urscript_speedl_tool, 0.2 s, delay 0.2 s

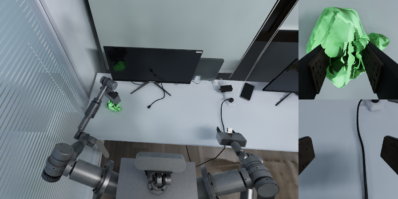R 517 1109 486, 8 61 79, 100 0 -9, 78. L -252 1159 726, 6 100 8, 76 0 -65, 36. Camera 1238, 1 84 55, 100 -1 0

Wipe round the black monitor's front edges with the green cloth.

speedl(in_tool([0.000, 0.000, 0.000, 0.00, 0.00, 0.00]), a=5) # right
rq_move(0) # right
speedl(in_tool([0.003, 0.000, -0.023, 0.00, 0.01, 0.00]), a=5) # left
rq_move(168) # left
